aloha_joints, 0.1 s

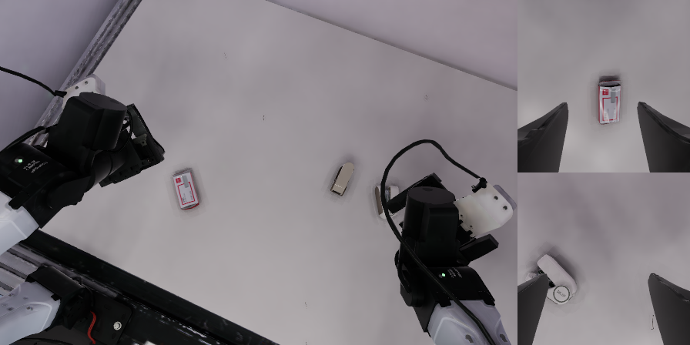R joints 24 93 55 -11 37 41, 390 -219 91, 72 -34 -61, -47 -88 -6, 94. L joints -7 65 48 -40 -15 -49, 278 292 134, 57 20 -80, 64 -71 28, 62. Camera 143 11 759, 29 12 -95, 40 -92 1
[-0.119, 1.134, 0.842, -0.693, -0.269, -0.851, 0.66, 0.426, 1.623, 0.952, -0.198, 0.647, 0.708, 1.00]

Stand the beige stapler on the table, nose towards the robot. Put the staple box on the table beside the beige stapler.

[-0.145, 1.334, 0.966, -0.815, -0.186, -0.918, 0.66, 0.460, 1.806, 1.269, -0.693, 0.667, 1.079, 1.00]
